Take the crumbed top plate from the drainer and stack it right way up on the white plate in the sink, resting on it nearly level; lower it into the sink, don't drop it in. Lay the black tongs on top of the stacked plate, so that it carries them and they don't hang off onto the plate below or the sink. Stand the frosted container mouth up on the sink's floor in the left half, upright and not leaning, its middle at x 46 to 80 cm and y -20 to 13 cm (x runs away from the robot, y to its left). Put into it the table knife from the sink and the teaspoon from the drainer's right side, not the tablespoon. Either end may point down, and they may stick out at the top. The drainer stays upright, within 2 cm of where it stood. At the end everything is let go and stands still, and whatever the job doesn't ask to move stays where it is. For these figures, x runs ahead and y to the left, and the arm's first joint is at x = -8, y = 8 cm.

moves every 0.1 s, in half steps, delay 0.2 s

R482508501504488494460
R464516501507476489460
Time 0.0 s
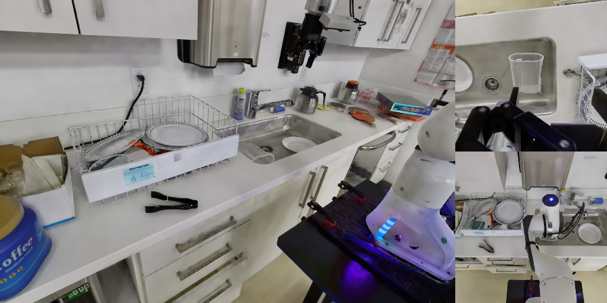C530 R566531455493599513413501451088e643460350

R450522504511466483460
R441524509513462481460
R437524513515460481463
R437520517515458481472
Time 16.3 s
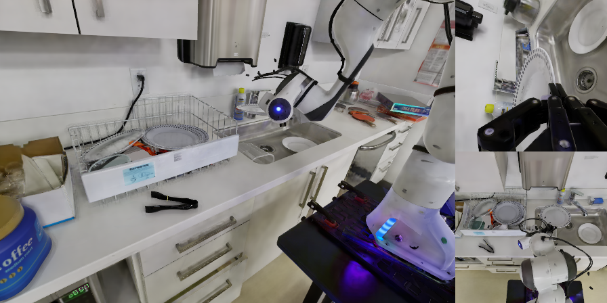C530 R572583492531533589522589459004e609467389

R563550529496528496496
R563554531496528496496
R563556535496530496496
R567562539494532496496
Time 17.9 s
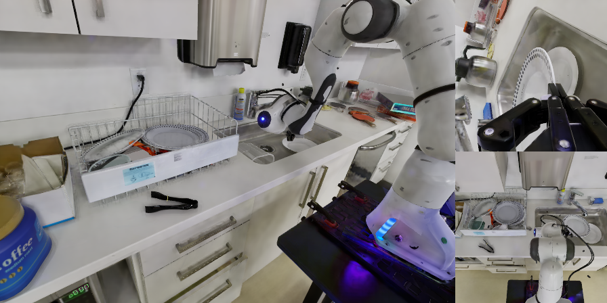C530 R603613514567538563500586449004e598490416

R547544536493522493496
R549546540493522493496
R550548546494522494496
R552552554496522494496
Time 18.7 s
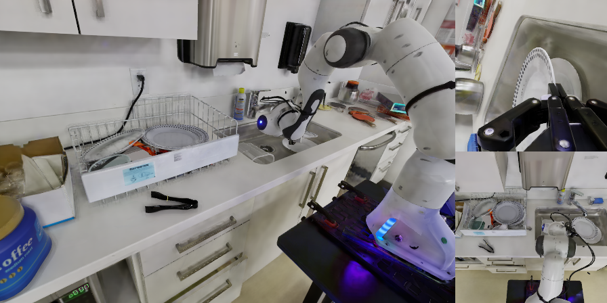C530 R616627528577538551492586449004e598508428

R551556562498522496496
R553564564498522496496
R542554547496518496496
R528560530496512494496
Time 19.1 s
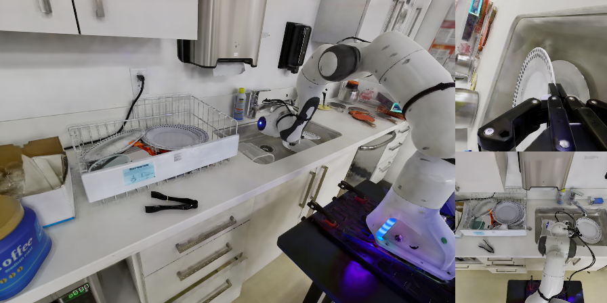C530 R622633536581537545488586451004e599518433

R517564517494510494496
R508560503488506497496
R506556498482506499496
R506546494476506502496
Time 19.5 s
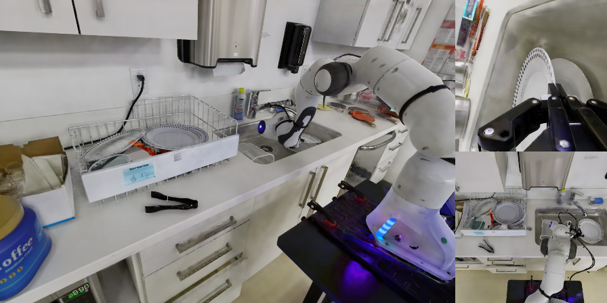C530 R626641541583537541486586452004e601530436

R505542492472506504496
R505542488468506507496
R505548484464504507496
R506552479465504509496
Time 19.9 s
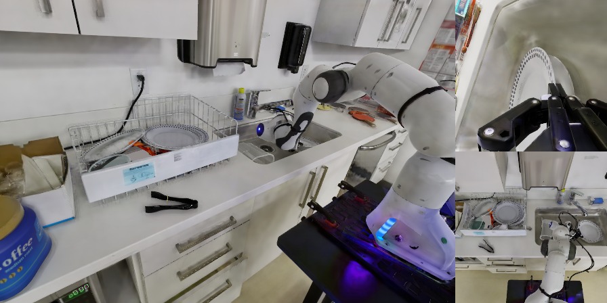C530 R625647541584539538485583447004e602536437

R504552480467504509496
R504554476469504509496
R502550476473502508496
R502550476472502506495
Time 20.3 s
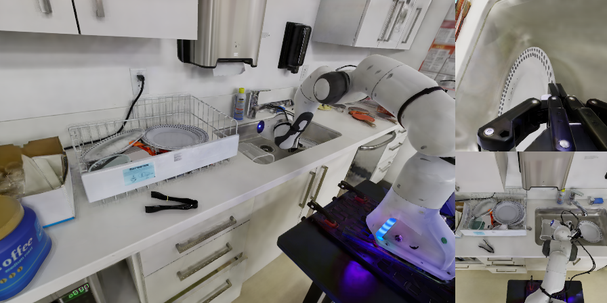C530 R626649541583544534483578439004e604537438

R502552476473502508495
R502556476471502508495
R502556476471504508494
R504550478475504508494
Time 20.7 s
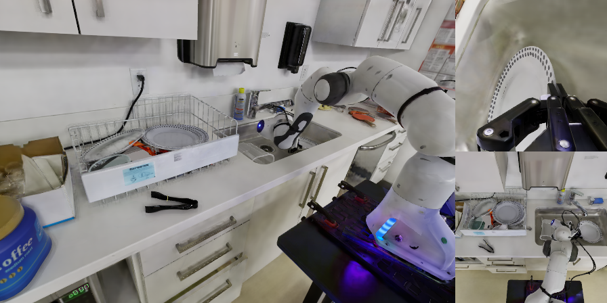C530 R625652541583547532483574435005e605539439

R504544480479504508494
R504540480481502508493
R504536480483502507493
R504536480483502507493
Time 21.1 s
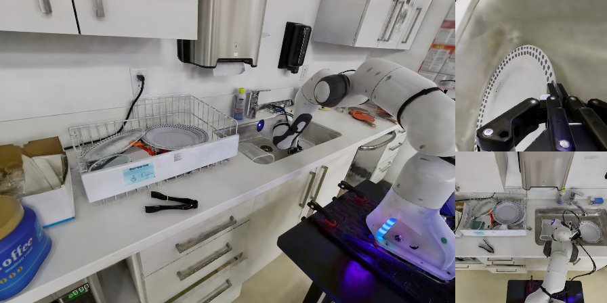C530 R625654540582549529482571432006e605540439

R504532480484502505493
R501526486488500505492
R499516492492500503492
R496508496
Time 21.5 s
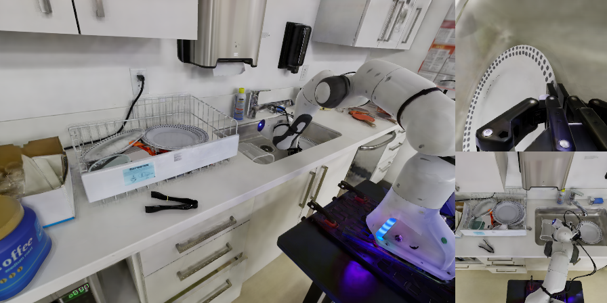C530 R626657538582552525480567428008e606542439

R496504498
R496502498
R496502498
R496502498
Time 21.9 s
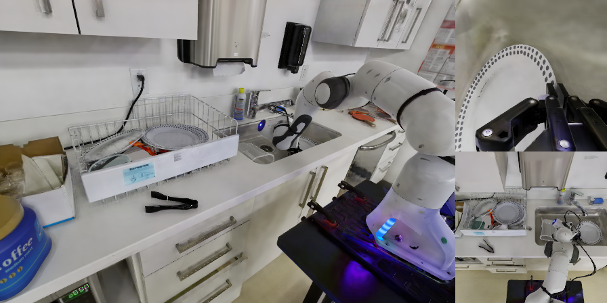C530 R626658538581553524479565427008e607542439

R498500500502500502519
R498500502502500502519
R500498502502498500518
R505490508504498498510
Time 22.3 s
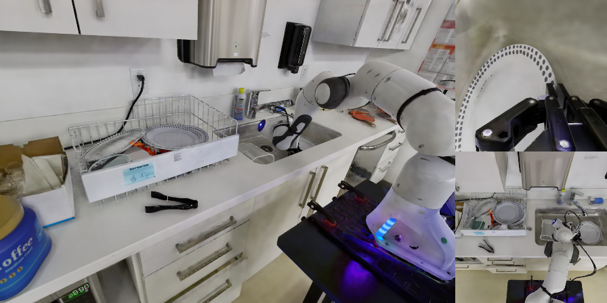C530 R626658537581554523478564426013e607543439

R507484509504498496500
R507482511504498496500
R504466496504498496500
R498450480504498496500
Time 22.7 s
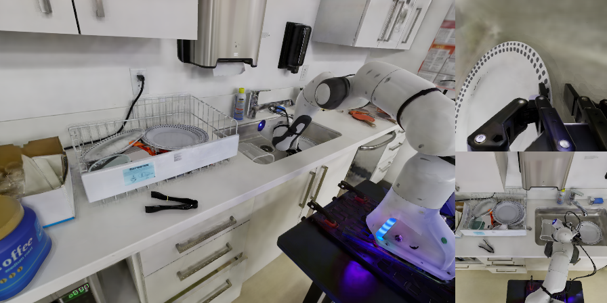C530 R625660537580555523477563426027e607542439

R493418464502494500500
R488390453500492504500
R483362443499490508500
R483344433497488512500
R491374441497490508500
